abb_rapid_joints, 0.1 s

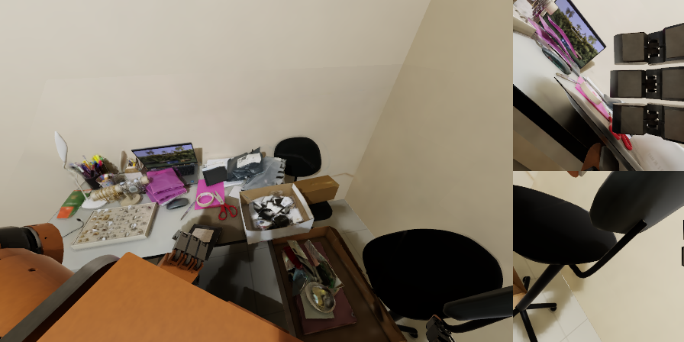R joints 97 -91 -129 -70 -101 121 135, 358 -439 71, 79 -1 -61, 31 87 39, 114, tips -129 -30 147, -226 -162 111, -204 -195 108, -176 -221 95. L joints -49 -99 -116 77 -147 -108 23, 309 380 47, 65 52 -56, 44 34 83, 24, tips -134 64 124, -121 93 121, -97 119 121, -73 143 109. Torso joints 551. Base. Head 22 38. Camera 78 20 710, 73 30 -62, 38 -93 -1
T_ROB_R: MoveAbsJ [97.3,-90.7,-129.2,-70.3,-101.0,121.3,135.1], vmax, fine, tool0;
T_ROB_R: g_MoveTo 114.0;
T_ROB_R: Set_thumb [-129.0,-29.9,147.2];
T_ROB_R: Set_index [-226.5,-162.4,111.1];
T_ROB_R: Set_middle [-204.1,-195.1,107.8];
T_ROB_R: Set_ring [-176.1,-221.0,95.0];
T_ROB_L: MoveAbsJ [-49.4,-98.9,-115.8,76.5,-146.6,-108.0,22.6], vmax, fine, tool0;
T_ROB_L: g_MoveTo 24.0;
T_ROB_L: Set_thumb [-133.8,64.2,124.4];
T_ROB_L: Set_index [-120.8,93.4,120.8];
T_ROB_L: Set_middle [-96.8,119.2,120.7];
T_ROB_L: Set_ring [-72.9,143.0,109.4];
Set_torso [551.0];
Set_base [0.0,0.0,0.0];
Set_head [22.0,37.9];

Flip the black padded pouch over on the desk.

T_ROB_R: Set_thumb [-128.9,-29.9,147.2];
T_ROB_R: Set_index [-226.4,-162.3,111.2];
T_ROB_R: Set_middle [-203.8,-194.9,108.0];
T_ROB_R: Set_ring [-175.9,-220.8,95.2];
T_ROB_L: MoveAbsJ [-47.4,-100.3,-116.5,83.1,-147.1,-104.4,19.0], vmax, fine, tool0;
T_ROB_L: g_MoveTo 7.4;
T_ROB_L: Set_thumb [-132.0,68.0,121.1];
T_ROB_L: Set_index [-114.1,86.2,115.2];
T_ROB_L: Set_middle [-81.3,102.0,110.7];
T_ROB_L: Set_ring [-58.5,125.8,99.8];
Set_head [22.0,37.8];
